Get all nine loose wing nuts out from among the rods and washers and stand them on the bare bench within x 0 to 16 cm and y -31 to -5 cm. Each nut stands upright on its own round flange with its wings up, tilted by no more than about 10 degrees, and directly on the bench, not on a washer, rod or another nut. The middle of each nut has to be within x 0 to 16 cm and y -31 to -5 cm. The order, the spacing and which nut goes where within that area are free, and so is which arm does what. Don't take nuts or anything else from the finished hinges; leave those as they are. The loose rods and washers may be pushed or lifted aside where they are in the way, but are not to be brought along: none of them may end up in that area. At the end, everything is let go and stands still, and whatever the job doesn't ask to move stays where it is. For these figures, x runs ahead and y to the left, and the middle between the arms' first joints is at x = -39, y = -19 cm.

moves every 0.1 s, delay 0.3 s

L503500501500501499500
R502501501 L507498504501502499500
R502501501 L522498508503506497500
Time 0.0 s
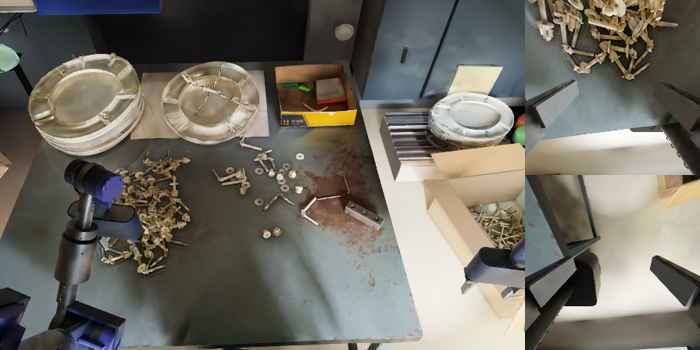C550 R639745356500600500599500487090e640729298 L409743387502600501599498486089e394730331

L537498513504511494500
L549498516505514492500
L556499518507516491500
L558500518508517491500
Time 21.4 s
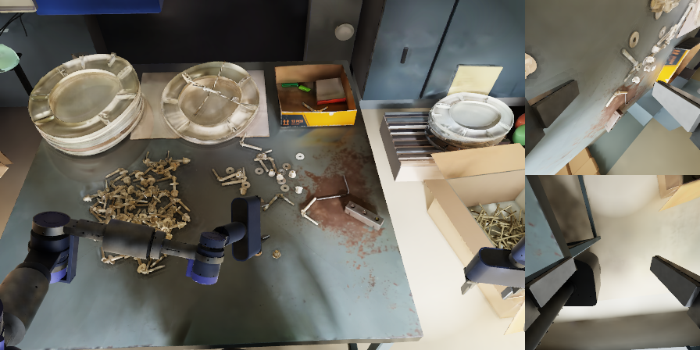C550 R639745356500600500599500487090e640729298 L503753419537569562506432573089e391684371

L511481543516528534500
L515481540515529534500
L512487538513529534500e610467434
L512491536511528535500
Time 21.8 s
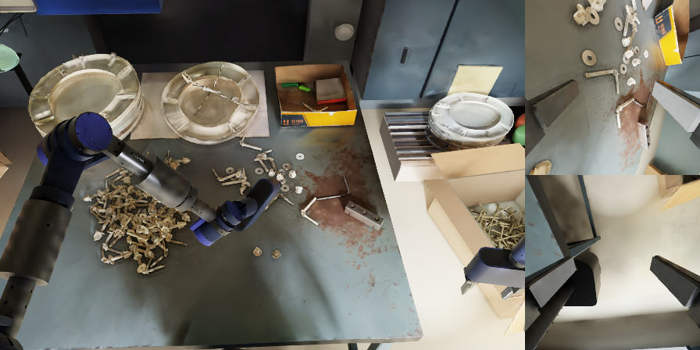C550 R639745356500600500599500487090e640729298 L506749437528571564565437542089e427631380

L511493534510526533500
L508497529508522528500
L507505520505515518500
L504512513502508509500
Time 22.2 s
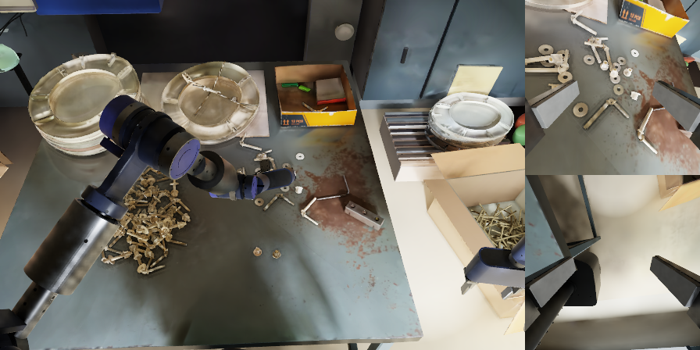C550 R639745356500600500599500487090e640729298 L511745453519571568597476498089e467617358

L502511507500503504500
L500507503
L500503501
hold
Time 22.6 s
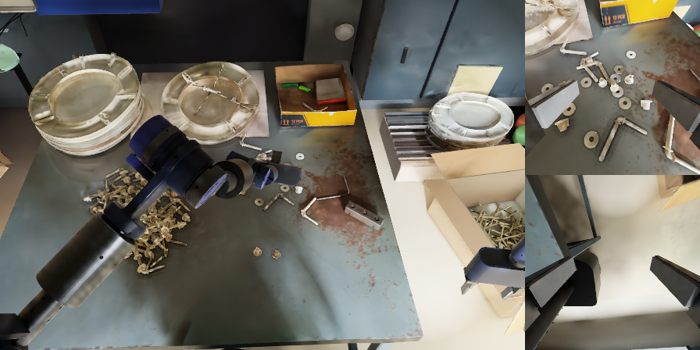C550 R639745356500600500599500487090e640729298 L514747461515571568598500478089e476626352

hold
hold
L501504503500496498460
L502509505500493497460
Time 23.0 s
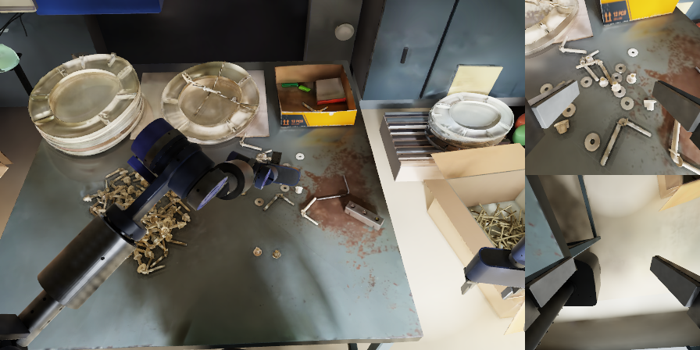C550 R639745356500600500599500487090e640729298 L513748462515572568598501478089e476629352

L504520510499485493468
L505529517498477489486
L506526510499483493495
L501518507500490498500e496535501
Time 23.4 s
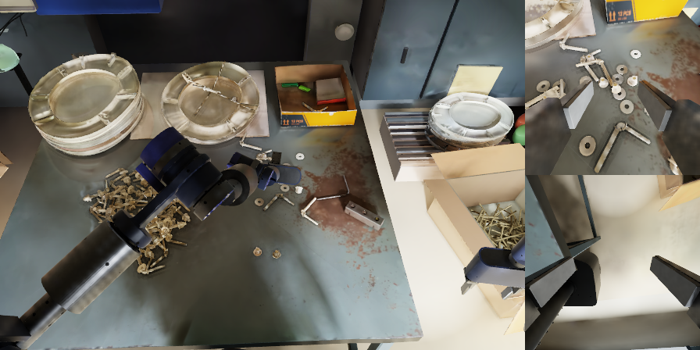C550 R639745356500600500599500487090e640729298 L514751465511571570599496488048e479635350

L499509503500496500500
L500503500
hold
hold
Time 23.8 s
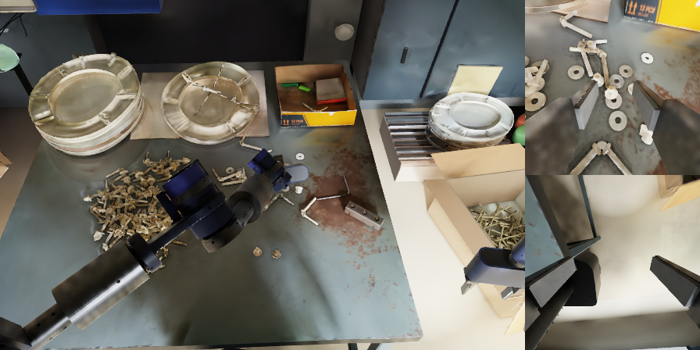C550 R639745356500600500599500487090e640729298 L516759469503571570598486510040e481653347

hold
L501500502502507502488
L501500504504513505488
L500501504505513506500
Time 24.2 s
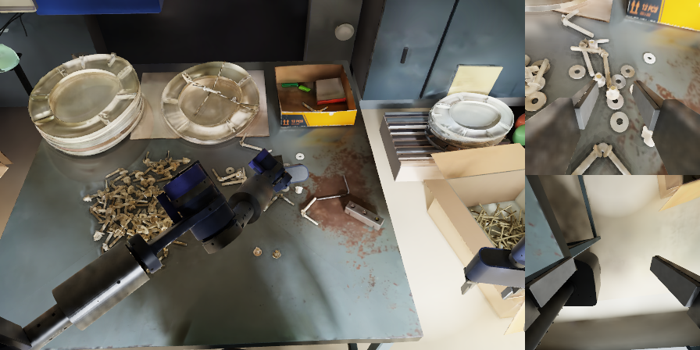C550 R639745356500600500599500487090e640729298 L515759469502571570598486511040e481654347

L500501504506513505500
L501501504507513505500
L500500504507513506500
L500503503504507504500
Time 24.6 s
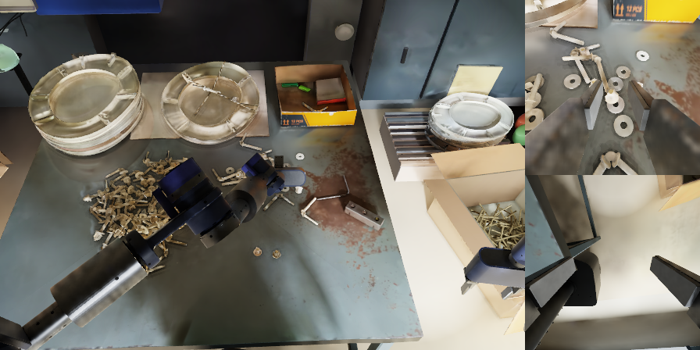C550 R639745356500600500599500487090e640729298 L516760470510567574599493492029e480652349

L500506503
L500507503
L501507502
L500506502
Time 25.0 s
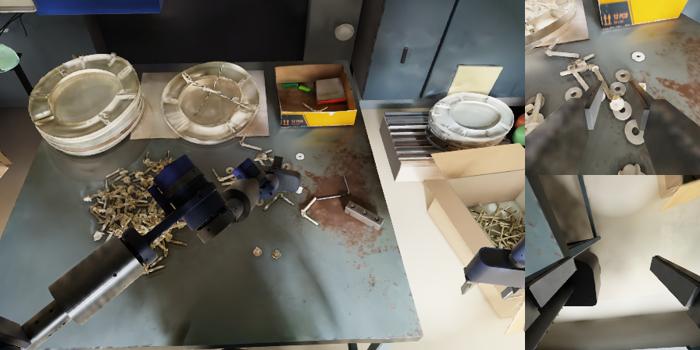C550 R639745356500600500599500487090e640729298 L516760472516562577598501478029e478652351

L500506503
L500506503
L500506502
L500505501
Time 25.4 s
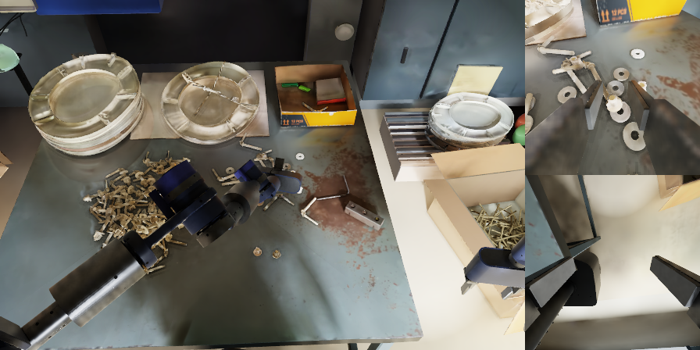C550 R639745356500600500599500487090e640729298 L517763473517562577598501478029e478656351

L500504501
L500502501
L500502501
hold
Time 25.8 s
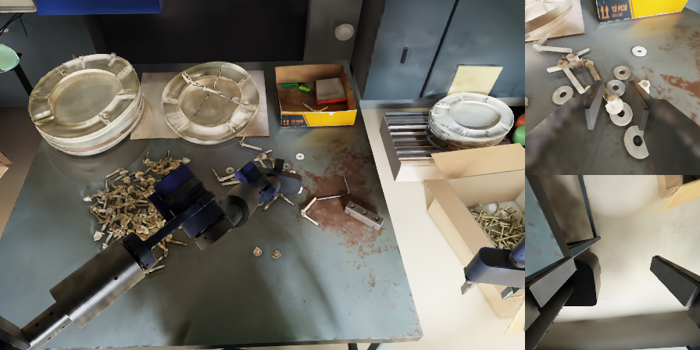C550 R639745356500600500599500487090e640729298 L517765474517562577598501478029e477659352

Le498498503
Le498497503
hold
hold
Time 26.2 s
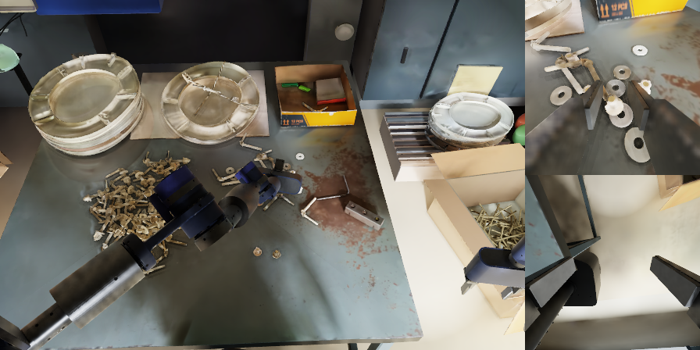C550 R639745356500600500599500487090e640729298 L517765474517562577598500479029e476660352

hold
hold
hold
hold
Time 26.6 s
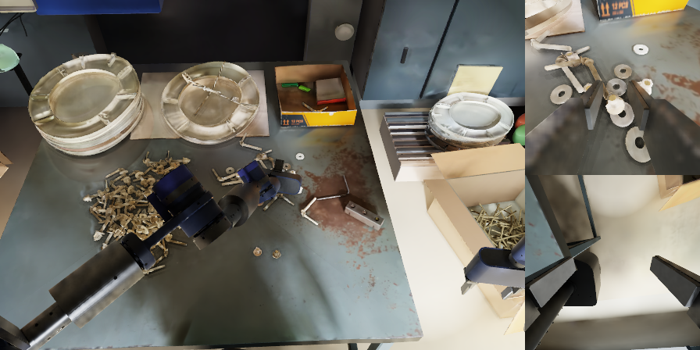C550 R639745356500600500599500487090e640729298 L517766474516562577598501478029e476660352

hold
L500500500500500500495
L500500500500500500495
L500500500500500500493
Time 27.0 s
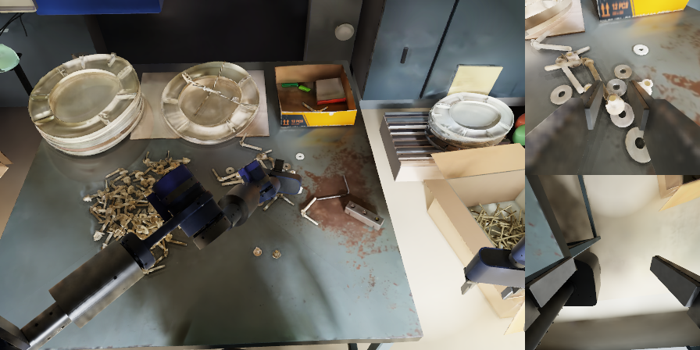C550 R639745356500600500599500487090e640729298 L517766474516562577598501478029e476660352

L499500500500500500493
L500500500500500500493
L500500500500500500495
L500500500500500500495
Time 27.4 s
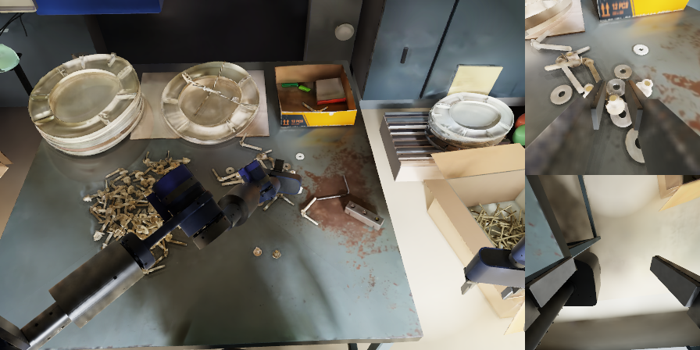C550 R639745356500600500599500487090e640729298 L517766474516562577598501478022e476660353

L500497500500500500507
L500495499
L500490499
L499486499
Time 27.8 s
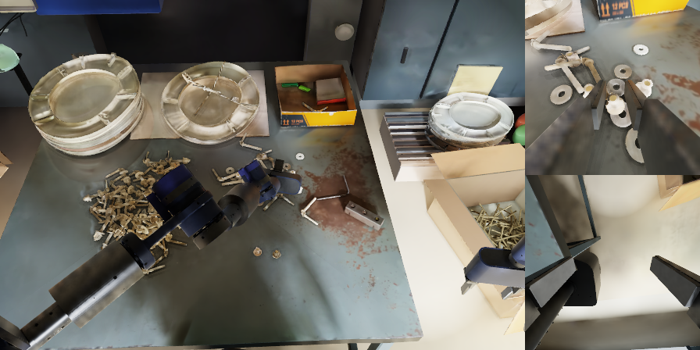C550 R639745356500600500599500487090e640729298 L517765474517562577598501478021e476659353

L500485498
L500486498
L500490499
L501494500
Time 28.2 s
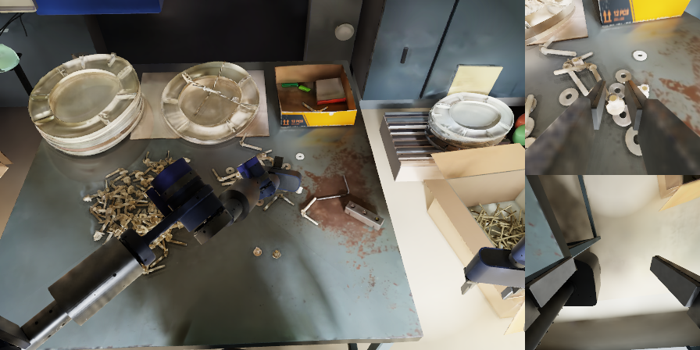C550 R639745356500600500599500487090e640729298 L516761474516562577598500479021e477655352

L501497500
hold
hold
hold
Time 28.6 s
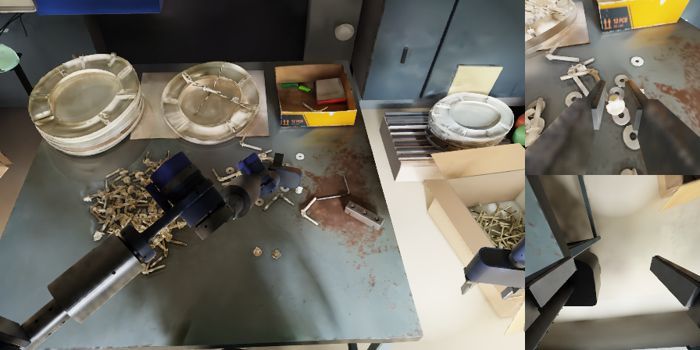C550 R639745356500600500599500487090e640729298 L516758474516562577598500479021e478650352

L500499496
L501498491500499500500
L503495473500496502500
L507490459499495503500
L505493474502498503500
L506489460504495503500e499471497
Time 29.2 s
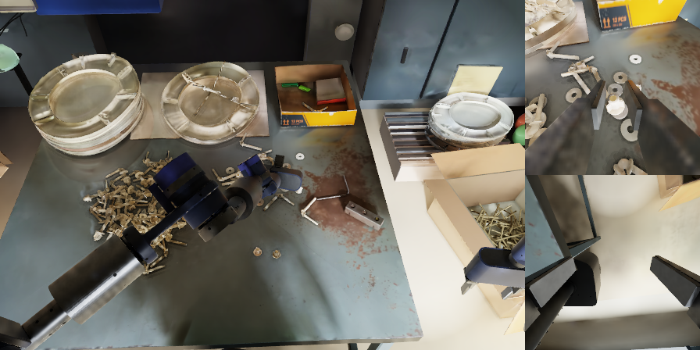C550 R639745356500600500599500487090e640729298 L517757469515563576598500481021e480648350

L509487439503493505500e498464497
L515485427504492504500e497467497
L518489426503493504500e497480498
L511499433501493504500
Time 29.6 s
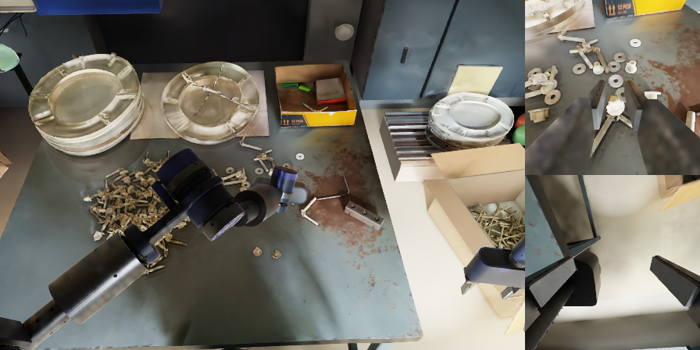C550 R639745356500600500599500487090e640729298 L516757454506565576599504489021e482640346

L507506434500492503500
L506508437500492504500e496521506
L506511440500492503500e494532508
L503517454499494502500
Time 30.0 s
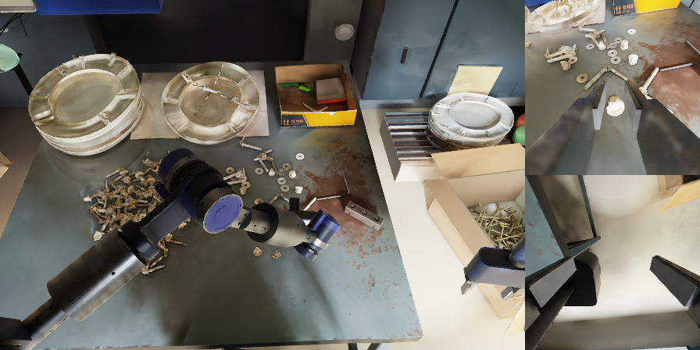C550 R639745356500600500599500487090e640729298 L521754425493562578600510502020e482634345

L502520470499497502500
L501519486e494531504
L500519495e493527505
L499512499
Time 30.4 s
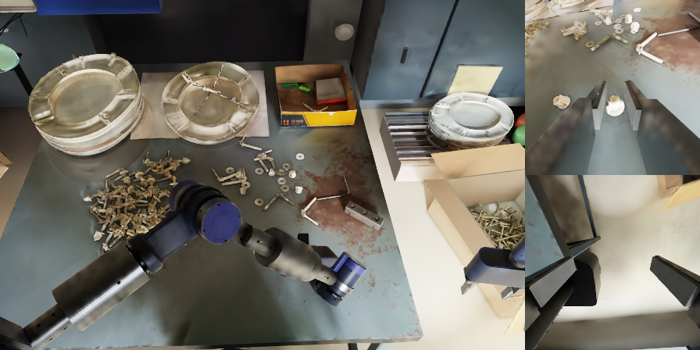C550 R639745356500600500599500487090e640729298 L524759402483562577598514511020e481645346

L499507499
L500504500e493512506
L500502500e491514508
L500502498
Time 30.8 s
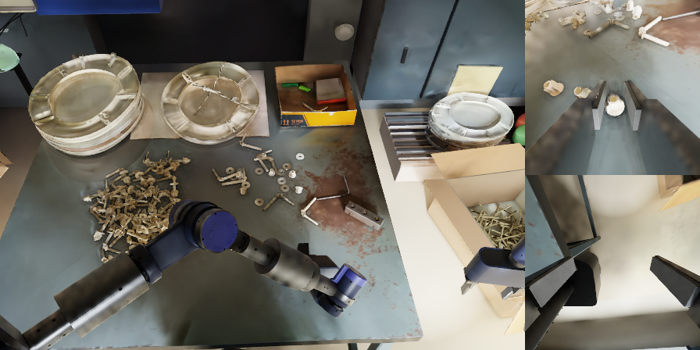C550 R639745356500600500599500487090e640729298 L524765400482562576598515512020e479654347

hold
hold
hold
L500500500500500500519
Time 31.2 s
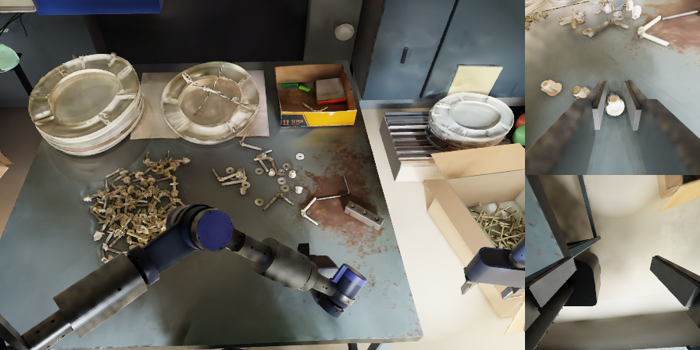C550 R639745356500600500599500487090e640729298 L524766400482562577598514512020e477657349

L500500500500500500519
L500500500500500500505
hold
hold
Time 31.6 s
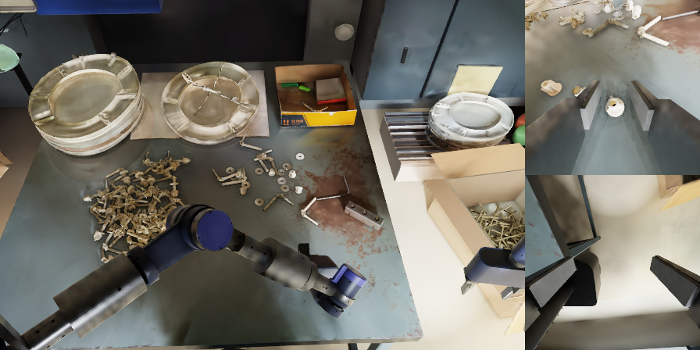C550 R639745356500600500599500487090e640729298 L524766400482562577598514512037e477657349

hold
L500498499
L500496498
L502488495
L502481492e493495508
L503483503500502499500e486497515
L503488515499504498500
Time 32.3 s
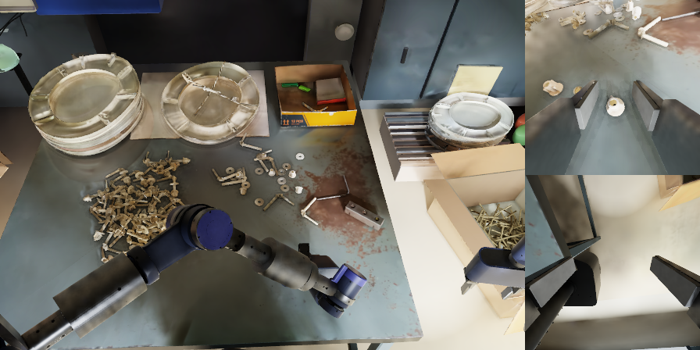C550 R639745356500600500599500487090e640729298 L524764399482562577598515512040e477656349

L504492535499509497500
L505494551499513496500
L504495559499514496500
L503495563499515496500
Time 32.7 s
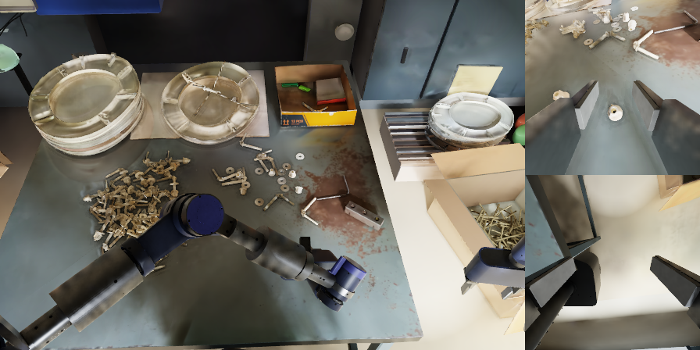C550 R639745356500600500599500487090e640729298 L526759402487563577599513506040e471653355

L504497564500515495500e462496527
L504497564500515495500e464500523
L504499557500514496500
L501501553500512496500
